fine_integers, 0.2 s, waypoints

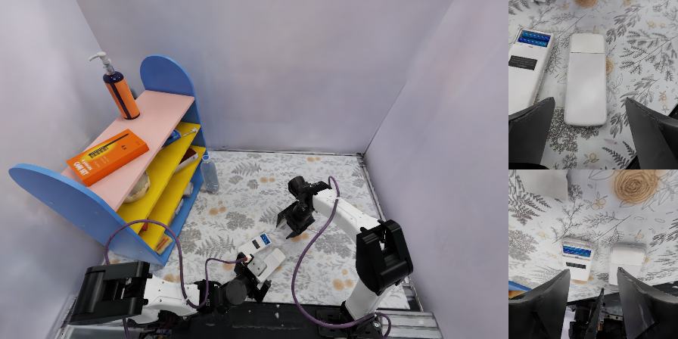R 280 -106 79, 1 19 -98, -75 -65 -14, 50. L 134 -19 53, 65 -67 -36, -70 -71 5, 78. Camera -75 8 859, 64 1 -77, 4 -100 1
27958,-10564,7932,-26922,12199,1008,4987,13405,-1910,5335,21103,-8261,14081,7811

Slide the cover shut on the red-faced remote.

32242,-12267,7196,-27618,14387,-811,6905,13138,-2049,6161,20812,-8342,13976,7828
